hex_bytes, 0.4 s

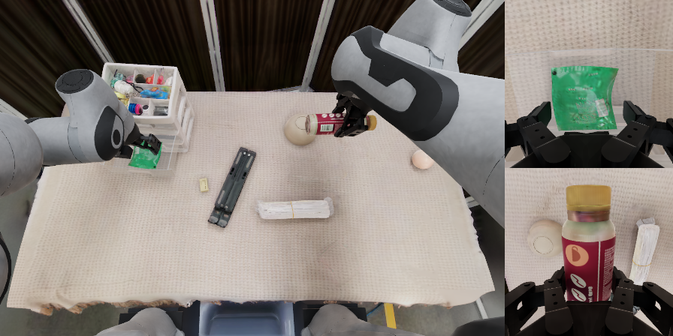R 212 596 362, -21 98 -1, 5 0 -100, 48. L -344 740 357, -1 100 3, -99 -1 11, 85. Camera 845, -1 93 37, 100 1 0

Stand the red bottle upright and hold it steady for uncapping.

800800800800800800E718078008087FE7F97FA000
